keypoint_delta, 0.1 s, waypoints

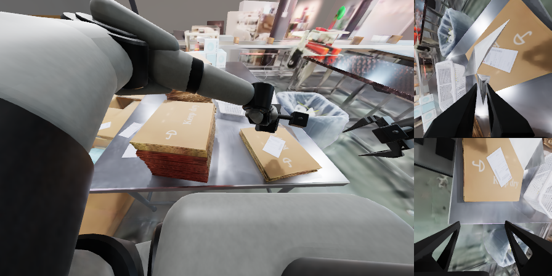R 532 310 277, -31 90 32, -23 -39 89, 88. L 264 310 371, 56 73 39, -28 61 -74, 18. Base. Camera 499, 0 72 69, 100 0 0

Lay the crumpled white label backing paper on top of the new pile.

R501500501500501496496497504 L513561498502495504499501497 B500500500
